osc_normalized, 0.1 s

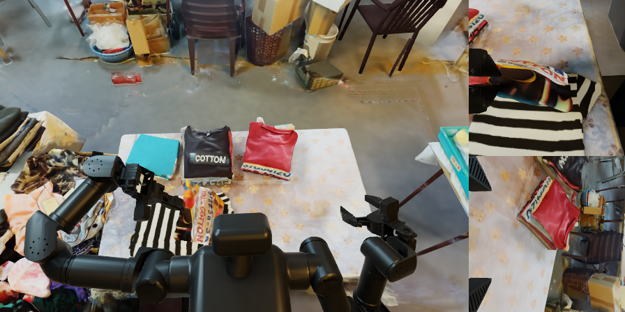R 263 -447 253, 76 31 -58, 37 -93 -1, 108. L 278 203 234, -3 -57 -82, 4 82 -57, 9. Camera -132 26 1276, 52 -3 -86, -5 -100 1

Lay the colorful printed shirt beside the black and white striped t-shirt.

[0.000, 0.000, 0.000, 0.000, 0.000, 0.000, -1.00, 0.006, 0.114, -0.083, 0.039, -0.004, 0.005, 1.00]
